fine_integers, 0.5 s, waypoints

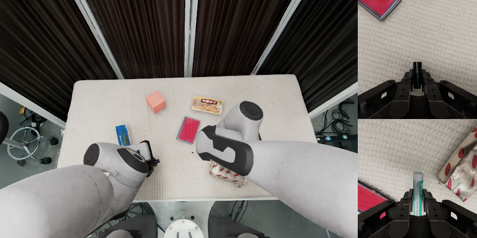R 403 -115 77, -6 18 -98, -95 -31 0, 15. L 331 138 57, 11 -38 -92, -95 -31 2, 13. Camera 198 18 874, 38 2 -93, 3 -100 -1
40308,-11468,7652,-24495,17754,2365,1518,33058,13814,5739,23111,-16674,4620,1319

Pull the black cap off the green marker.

41943,-12882,3919,-24336,17827,2383,3,33855,14078,3102,23255,-16983,4446,20
